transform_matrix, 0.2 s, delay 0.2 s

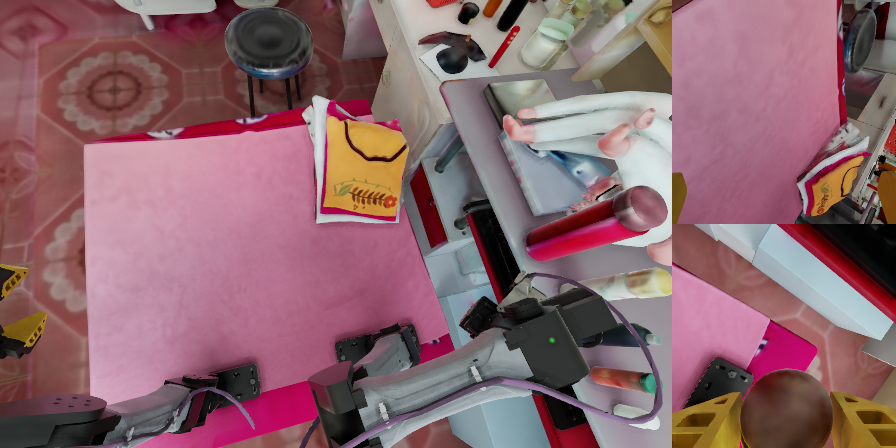R 6 -352 213, -5 -32 -95, -81 -55 23, 40. L 235 408 204, 66 -37 -65, 61 -25 75, 93. Camera 87 -19 776, 29 -17 -94, -22 -97 11
right matrix: 0.588 -0.807 -0.047 0.006 -0.774 -0.545 -0.322 -0.352 0.234 0.226 -0.946 0.213; gripper: 0.040
left matrix: 0.444 0.608 0.658 0.235 0.894 -0.247 -0.375 0.408 -0.065 0.755 -0.653 0.204; gripper: 0.093

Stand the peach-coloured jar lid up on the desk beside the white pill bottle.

right matrix: 0.555 -0.828 -0.082 -0.044 -0.720 -0.429 -0.546 -0.386 0.416 0.362 -0.834 0.260; gripper: 0.000
